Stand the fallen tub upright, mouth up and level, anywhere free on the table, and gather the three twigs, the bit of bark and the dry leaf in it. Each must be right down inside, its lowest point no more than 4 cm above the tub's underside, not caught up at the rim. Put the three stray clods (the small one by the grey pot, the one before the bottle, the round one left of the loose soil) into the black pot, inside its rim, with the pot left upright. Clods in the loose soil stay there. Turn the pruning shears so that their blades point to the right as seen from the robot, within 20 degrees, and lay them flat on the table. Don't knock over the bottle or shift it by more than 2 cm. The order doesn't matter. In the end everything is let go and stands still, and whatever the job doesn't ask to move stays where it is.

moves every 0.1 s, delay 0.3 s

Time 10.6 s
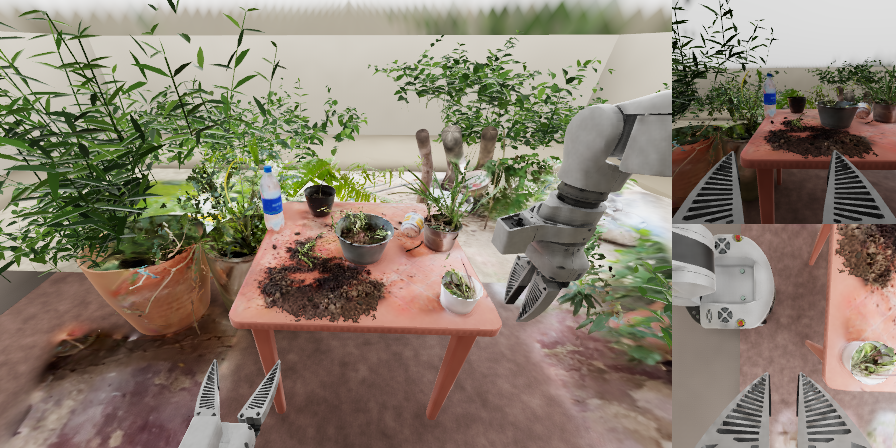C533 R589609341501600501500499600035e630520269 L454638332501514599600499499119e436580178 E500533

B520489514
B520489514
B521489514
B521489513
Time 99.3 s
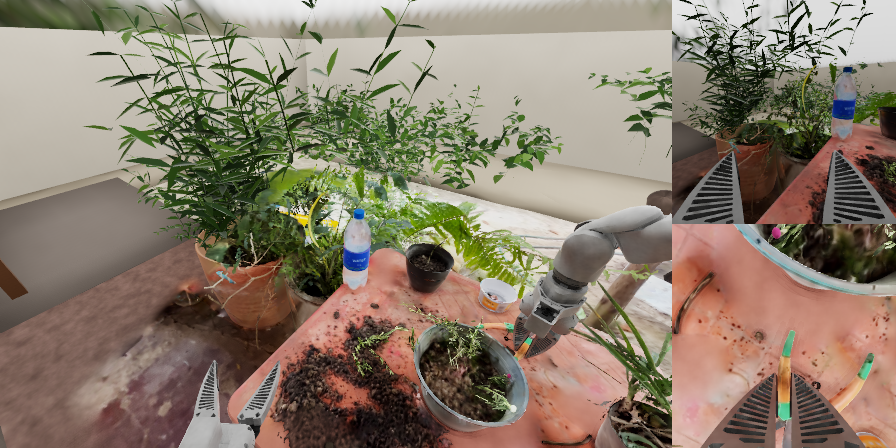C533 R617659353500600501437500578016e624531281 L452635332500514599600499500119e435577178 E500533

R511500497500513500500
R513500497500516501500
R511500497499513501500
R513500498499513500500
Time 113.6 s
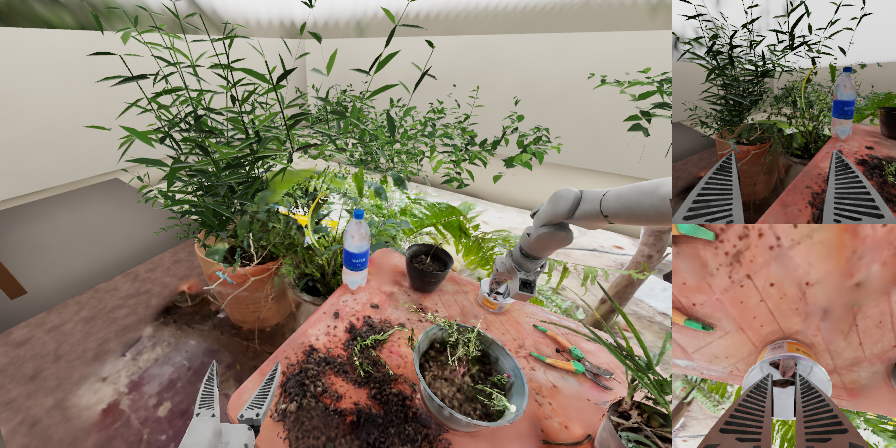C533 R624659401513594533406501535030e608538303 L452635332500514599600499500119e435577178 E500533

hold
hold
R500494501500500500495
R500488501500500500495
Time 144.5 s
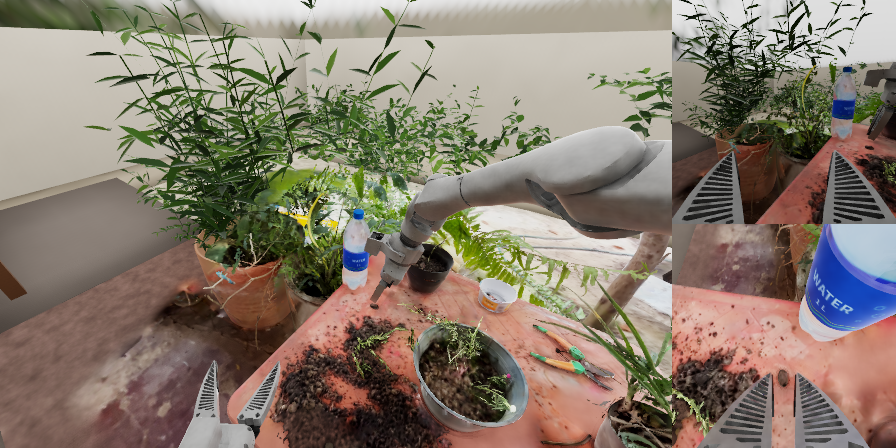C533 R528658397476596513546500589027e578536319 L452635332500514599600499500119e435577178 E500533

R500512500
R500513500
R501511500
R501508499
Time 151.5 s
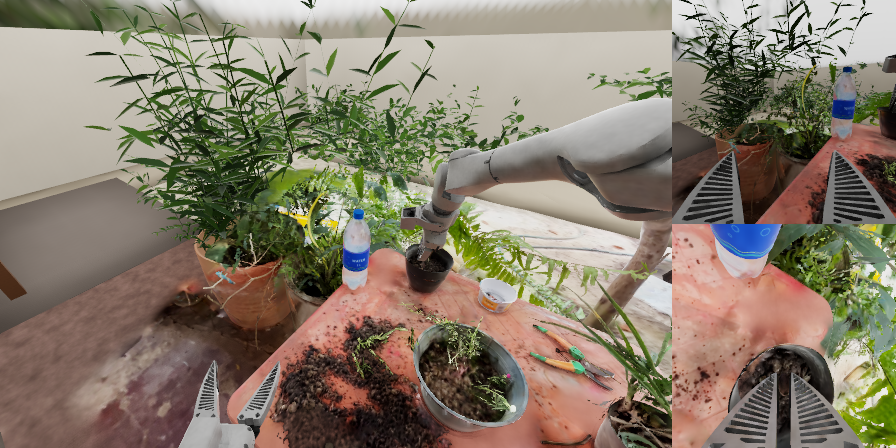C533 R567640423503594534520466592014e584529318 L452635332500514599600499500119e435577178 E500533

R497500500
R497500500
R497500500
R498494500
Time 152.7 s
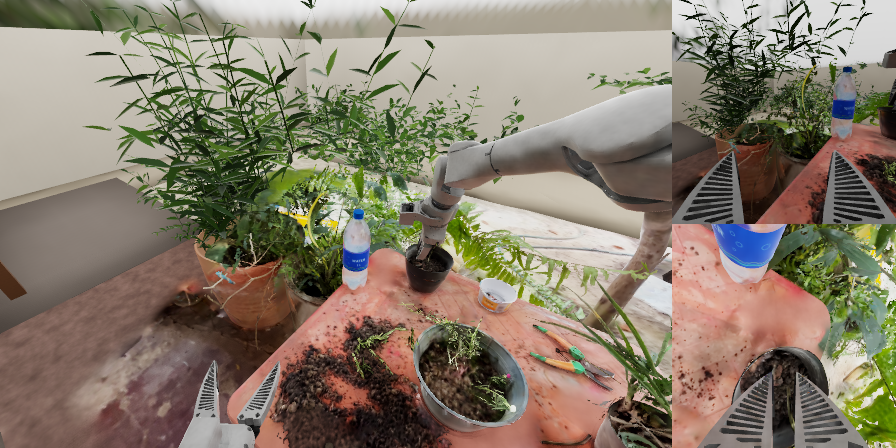C533 R565635423503594534520466592026e584526318 L452635332500514599600499500119e435577178 E500533

R503483501
R503483501
R503483501
R503482501
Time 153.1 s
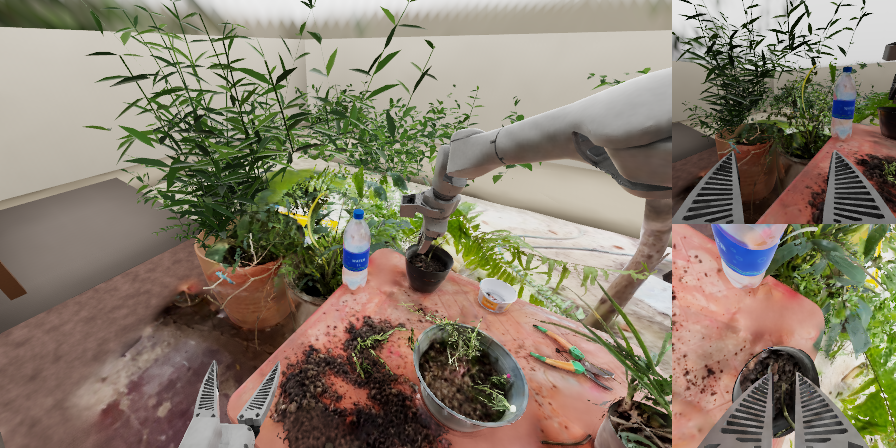C533 R565629423503594534520466592026e585522317 L452635332500514599600499500119e435577178 E500533

R503482501
R503483501
R503483500
R503489500
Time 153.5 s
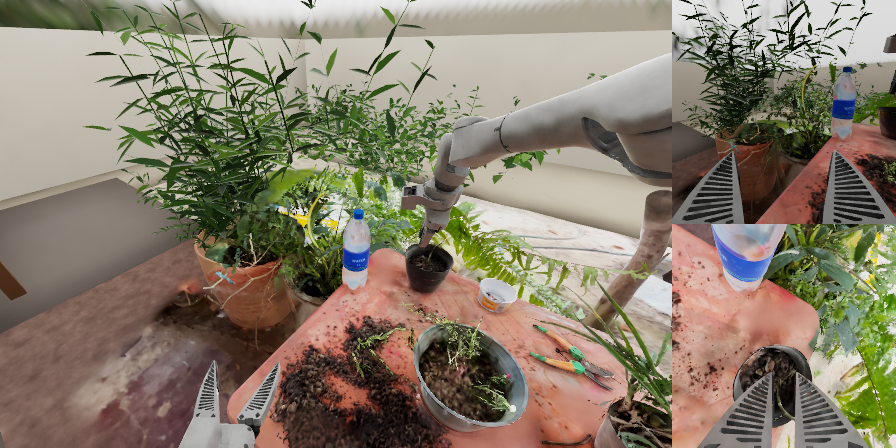C533 R565623423503594534520466592026e585518317 L452635332500514599600499500119e435577178 E500533

R504495501
R504499500
R503499500
R503499501
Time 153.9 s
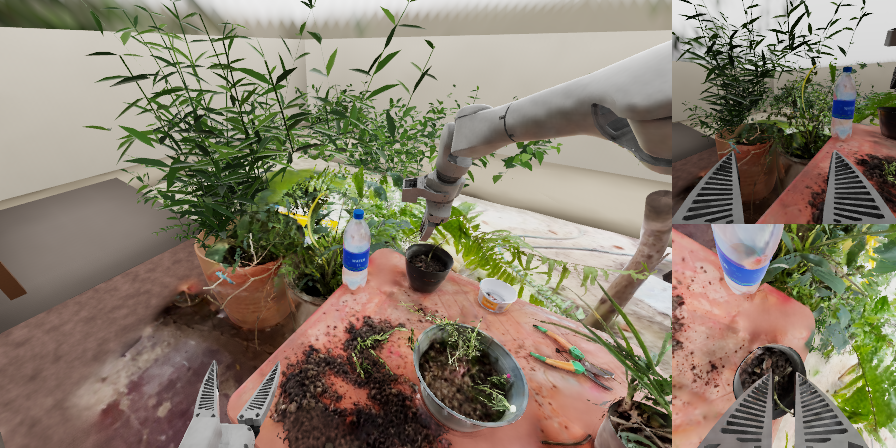C533 R565618423503594534520466592026e585515317 L452635332500514599600499500119e435577178 E500533

R503499501
R502499501
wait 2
R531494498499505500500e511499496
R598483488496514500500e534498485
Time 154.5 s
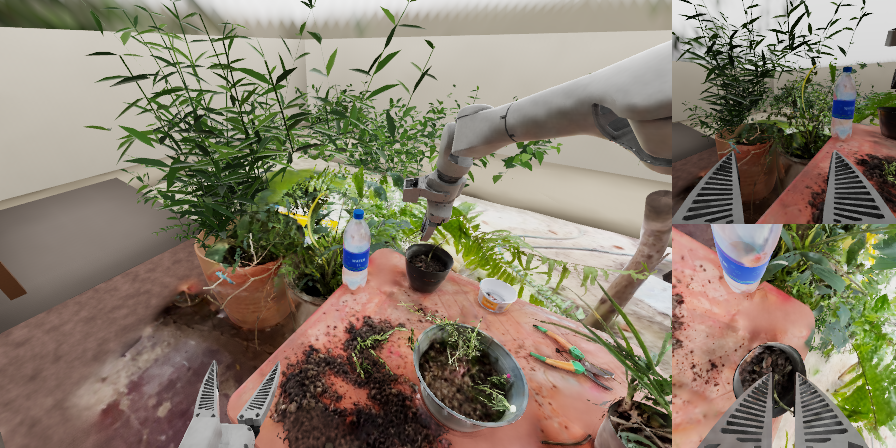C533 R565618424503594534520466592026e587515316 L452635332500514599600499500119e435577178 E500533

R651475472495522499500e550499474
R602483480498515499500e534499481
R563491481498510500500e521501487
R530496489498504501500e509501494
R516497497
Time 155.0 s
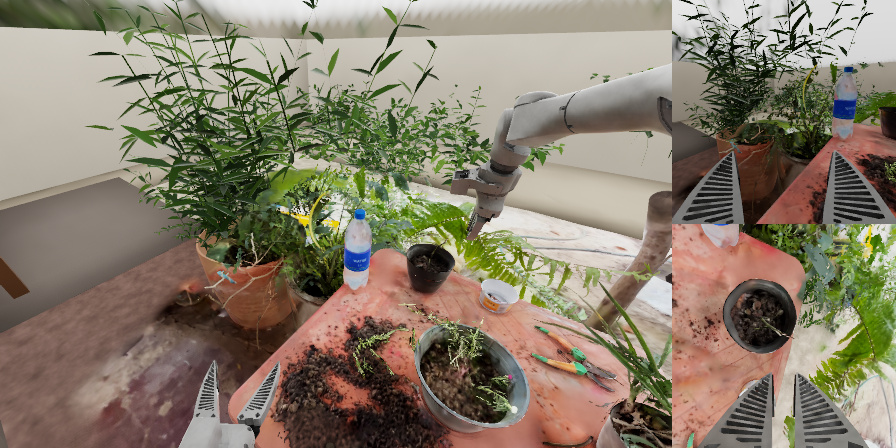C533 R602612416510596528537471588026e597515311 L452635332501514599600499499119e435577178 E500533

hold
R498500501
R498500501
R498500501
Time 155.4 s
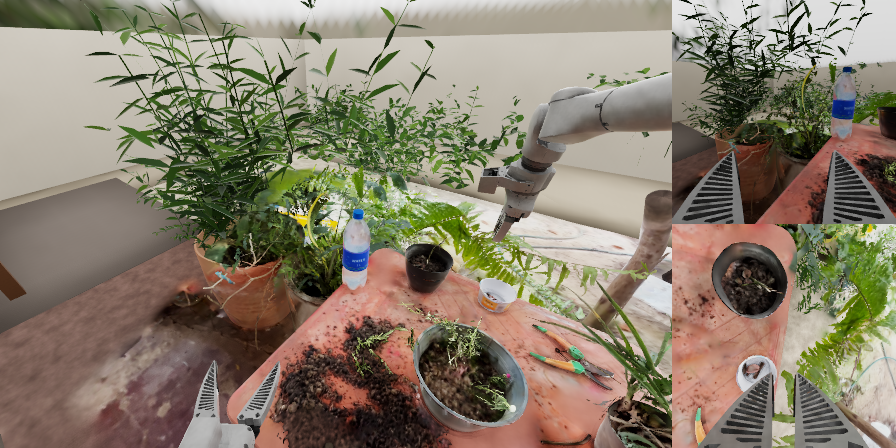C533 R614610412511596525543472586026e602515308 L452635332500514599600499500119e435577178 E500533

hold
hold
hold
hold
hold
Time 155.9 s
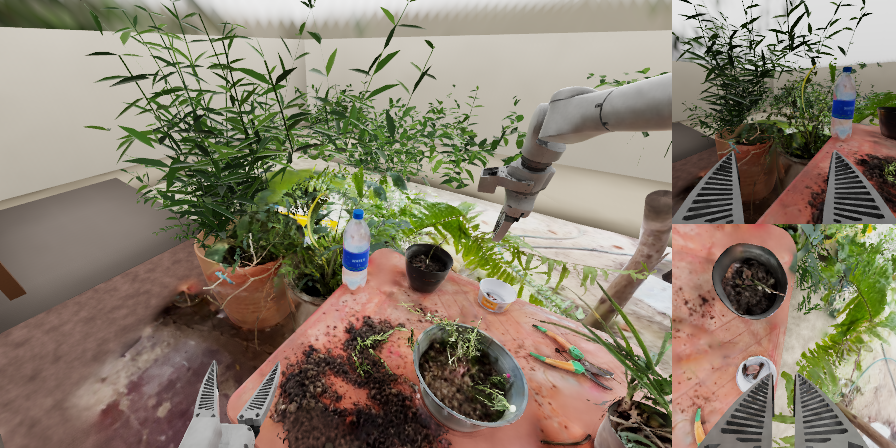C533 R614610413511596526543472586026e602515308 L452635332500514599600499500119e435577178 E500533

hold
hold
hold
hold
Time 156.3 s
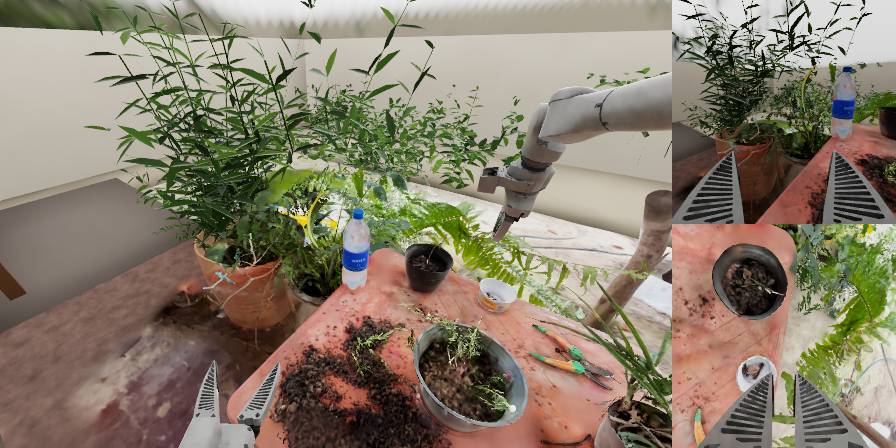C533 R614610413511596526543472586026e602515308 L452635332500514599600499500119e435577178 E500533

hold
hold
hold
hold
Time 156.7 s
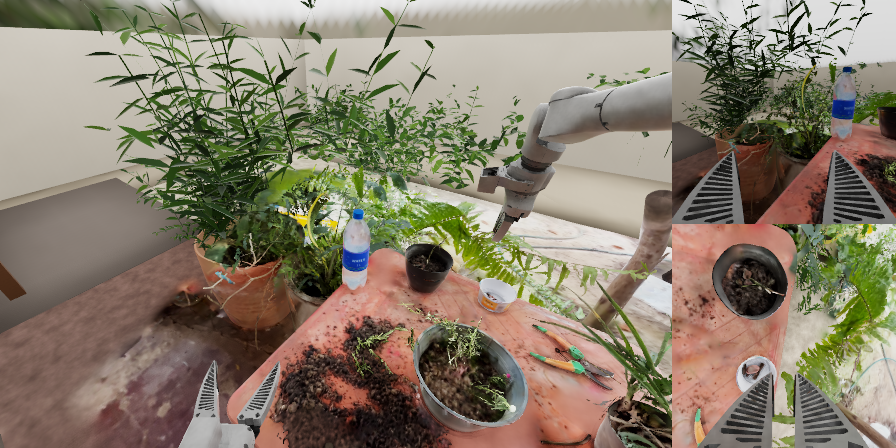C533 R614610413511596526543472586026e602515308 L452635332500514599600499500119e435577178 E500533

done
